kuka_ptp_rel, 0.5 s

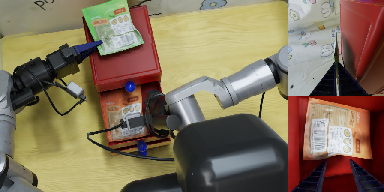R joints -78 -35 83 -117 -47 70 -78, 308 41 106, 25 32 -91, 96 6 28, 55. L joints -45 52 -45 -51 -12 -69 116, 491 139 250, 26 -96 -5, 2 6 -100, 6. Camera 48 109 1266, 26 -6 -96, -21 -98 0

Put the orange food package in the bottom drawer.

R: PTP_REL {A1 13.00, A2 -6.56, A3 -3.29, A4 -7.24, A5 17.13, A6 -7.57, A7 9.14}
R: GRIP(56.3)
L: PTP_REL {A1 0.26, A2 -0.02, A3 0.15, A4 -0.20, A5 0.09, A6 0.10, A7 0.17}
L: GRIP(0.0)
